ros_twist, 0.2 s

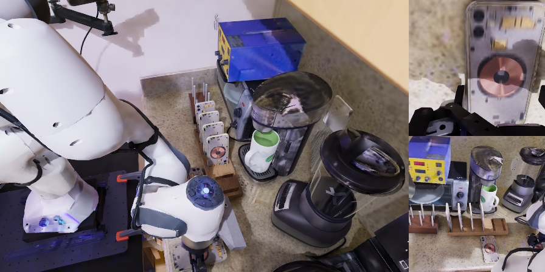R 341 -240 8, -10 0 -100, 2 -100 0, 84. Camera 324 -455 749, 15 65 -75, 97 -23 0

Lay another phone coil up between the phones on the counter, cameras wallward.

twist: {linear: {x: 0.012, y: -0.001, z: 0.026}, angular: {x: -0.02, y: 0.06, z: 0.00}}
gripper: {position: 0.084}
